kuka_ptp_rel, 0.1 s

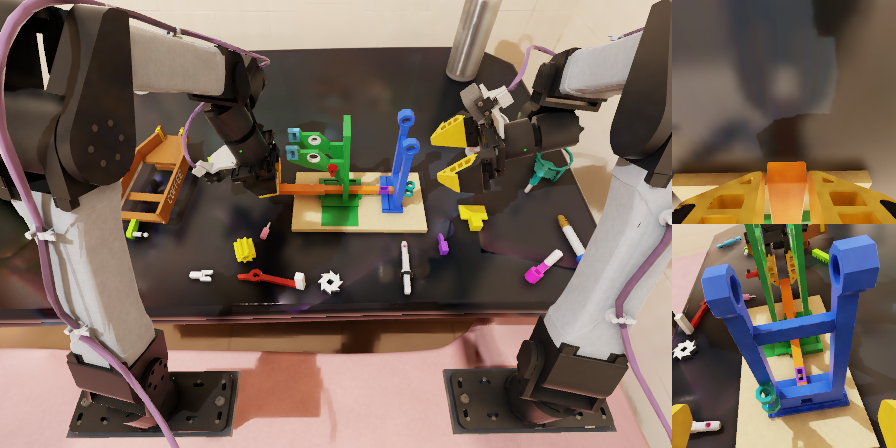R joints -12 119 80 -77 -68 -107, 345 -167 126, 4 94 -34, 98 -10 -15, 93. L joints -13 115 79 -51 15 -102, 361 122 35, 0 -27 -96, 100 -2 0, 17. Camera -81 11 547, 57 -1 -82, -1 -100 0

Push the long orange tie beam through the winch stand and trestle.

R: GRIP(92.6)
L: PTP_REL {A1 -0.61, A2 0.07, A3 0.07, A4 0.12, A5 -0.03, A6 -0.63}
L: GRIP(0.0)
